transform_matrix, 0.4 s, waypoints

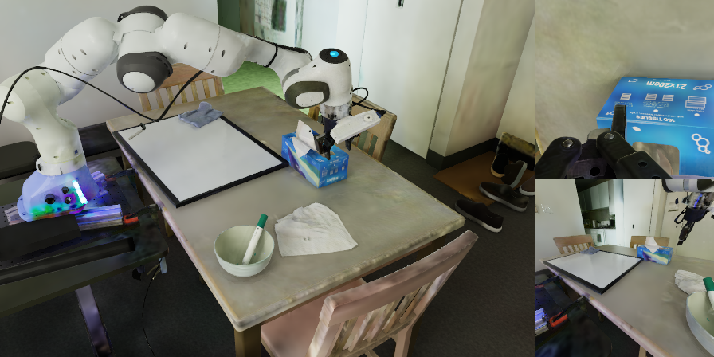R 724 -335 151, 27 15 -95, -96 11 -25, 69. Camera -48 -1231 822, 42 72 -55, 86 -51 0
matrix: -0.070 -0.961 0.267 0.724 -0.983 0.112 0.146 -0.335 -0.170 -0.252 -0.953 0.151; gripper: 0.069

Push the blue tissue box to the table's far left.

matrix: 0.017 -0.964 0.266 0.743 -0.991 0.019 0.133 -0.333 -0.134 -0.266 -0.955 0.146
